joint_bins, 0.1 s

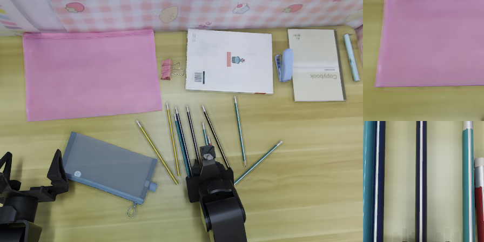R joints 0 2 12 -104 0 -4 67, 402 -134 16, 59 8 -81, 14 -99 0, 21. L joints -5 -6 2 106 5 0 -33, 439 235 79, 93 0 -37, 0 -100 -1, 99. Camera 403 -47 624, 17 -7 -98, -6 -100 6

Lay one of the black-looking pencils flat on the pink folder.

128 128 128 128 128 128 128 51 128 128 128 128 128 128 128 252
